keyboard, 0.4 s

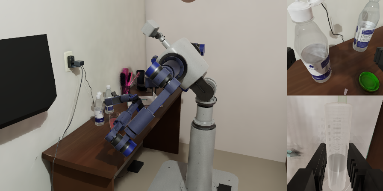R 86 778 2179, -1 100 0, 99 1 16, 17. L -223 660 1706, -59 36 72, 78 1 63, 82. Base. Camera 847, 0 34 94, 100 0 0

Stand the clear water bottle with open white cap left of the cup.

R> x17 L> a32 r6 s23 i2 q4 j1
